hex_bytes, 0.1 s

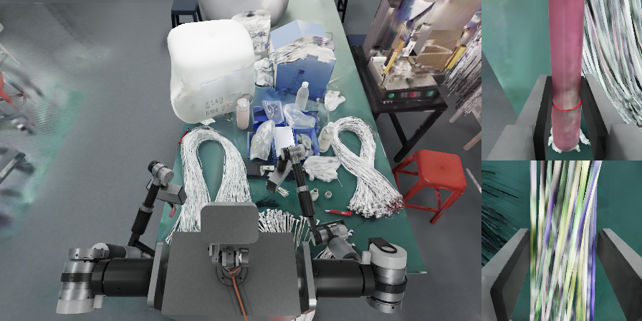R 179 1243 657, 0 100 0, 57 0 82, 34. L -306 1195 533, 7 99 -11, 95 -10 -29, 15. Camera 1301, 0 84 55, 100 0 0

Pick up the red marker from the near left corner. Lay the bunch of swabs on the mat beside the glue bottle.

7CD80D8007FD7FD80CA3D82A8307CF7DA8147E9DBE
